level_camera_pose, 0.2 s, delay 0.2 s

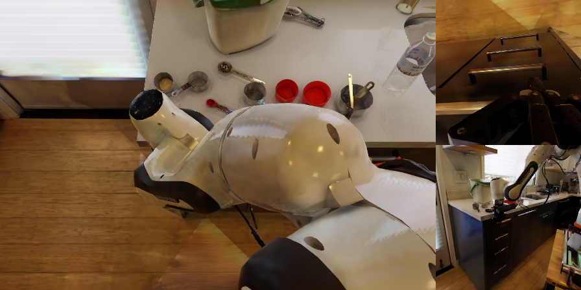R -72 773 319, 17 99 3, -97 16 17, 0. Camera 691, 0 89 46, 100 0 0
R482693330517599503403516517000

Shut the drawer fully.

R483693335521598505403520516000
